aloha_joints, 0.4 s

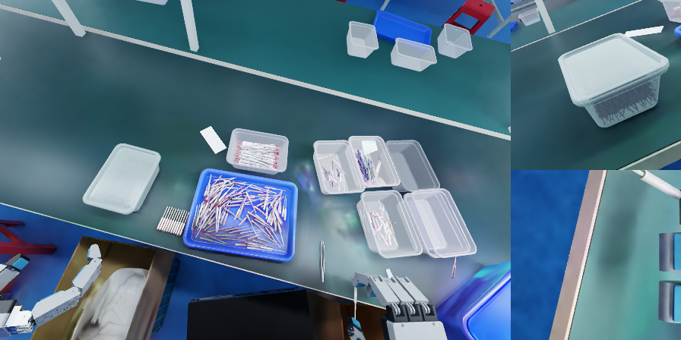R joints 58 -93 39 91 -131 -61 -71, 223 -243 59, 17 3 -99, -78 61 -11, 48, tips -99 -58 140, -115 -134 144, -76 -132 134, -49 -147 131. L joints -94 -52 -122 92 -102 -129 -27, 391 472 107, 94 -1 -35, -1 -100 1, 107, tips -104 45 145, -136 173 142, -106 187 141, -75 199 139. Camera 348 62 631, 41 -12 -90, -9 -99 10
[-1.645, -0.906, -2.134, 1.605, -1.780, -2.251, -0.477, 0.74, -0.104, 0.045, 0.145, -0.136, 0.173, 0.142, -0.106, 0.187, 0.141, -0.075, 0.199, 0.139, 1.017, -1.621, 0.673, 1.590, -2.286, -1.062, -1.238, 0.34, -0.099, -0.058, 0.140, -0.115, -0.134, 0.144, -0.076, -0.132, 0.134, -0.049, -0.147, 0.131]

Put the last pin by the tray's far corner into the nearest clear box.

[-1.645, -0.906, -2.134, 1.605, -1.780, -2.251, -0.477, 0.75, -0.103, 0.046, 0.145, -0.136, 0.173, 0.142, -0.106, 0.187, 0.141, -0.075, 0.199, 0.139, 1.118, -1.647, 0.760, 1.629, -2.335, -0.861, -1.246, 0.33, -0.098, -0.059, 0.140, -0.115, -0.135, 0.144, -0.076, -0.132, 0.134, -0.049, -0.147, 0.131]
